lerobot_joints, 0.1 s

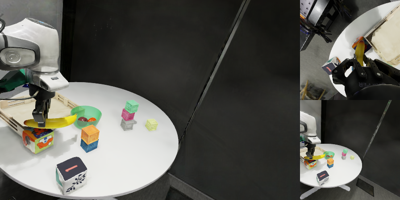R joints 16 6 -19 -147 7 154 39, 455 -28 147, 2 2 -100, 74 67 3, 31. Camera 130 -504 569, 87 28 -41, 41 -87 28
{"j1.pos": 15.6, "j2.pos": 6.2, "j3.pos": -18.9, "j4.pos": -147.3, "j5.pos": 6.7, "j6.pos": 154.2, "j7.pos": 39.4, "grip.pos": 36}

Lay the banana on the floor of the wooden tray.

{"j1.pos": 20.9, "j2.pos": 14.2, "j3.pos": -14.5, "j4.pos": -139.4, "j5.pos": 7.4, "j6.pos": 152.8, "j7.pos": 49.6, "grip.pos": 0}
